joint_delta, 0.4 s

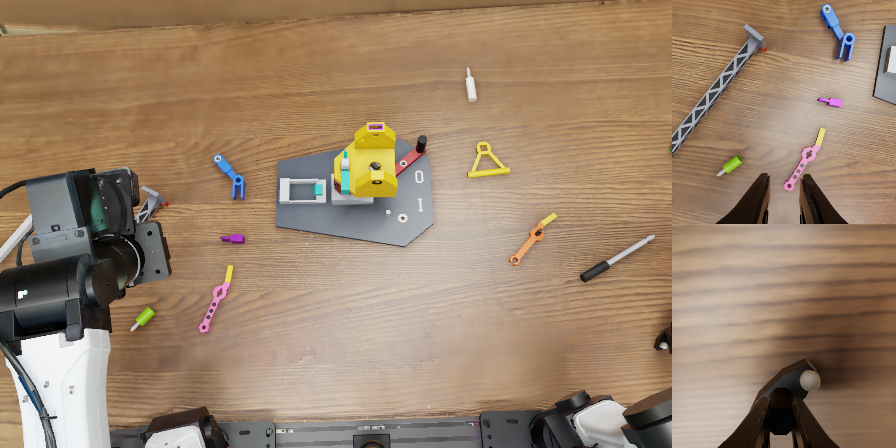R joints -67 84 40 -42 -14 -63, 131 -454 35, 26 -1 -96, -4 -100 0, 13. L joints 10 63 68 -69 1 -1, 246 286 237, 44 6 -89, 15 -99 0, 17. Camera 34 27 900, 33 2 -94, -4 -100 -4

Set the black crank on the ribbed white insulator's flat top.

R503464552441497489487 L500500500500500500499
